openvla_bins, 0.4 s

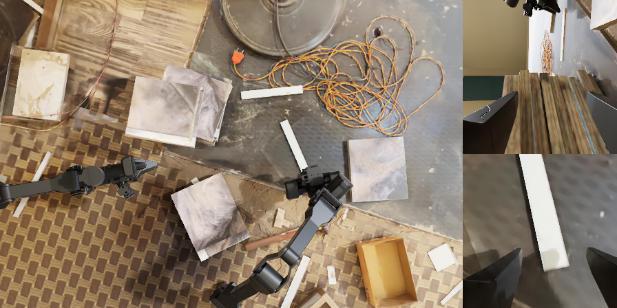R 260 72 1494, -9 -44 89, 98 -20 0, 56. L -242 35 1373, 97 -19 17, -15 14 98, 60. Camera 1537, 0 -6 -100

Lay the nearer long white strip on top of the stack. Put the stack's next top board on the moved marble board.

128 128 128 128 128 128 167 112 91 105 145 149 88 174
